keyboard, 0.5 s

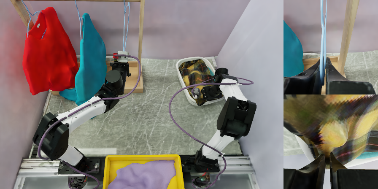R 448 878 552, -3 97 25, -17 -25 95, 9. L -62 634 596, 9 -12 99, 100 2 -9, 3. Camera 974, 3 85 53, 100 -4 0

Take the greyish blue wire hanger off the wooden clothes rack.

R> a4 r65 i10 j2 x9 L> r29 s27 q1 x3
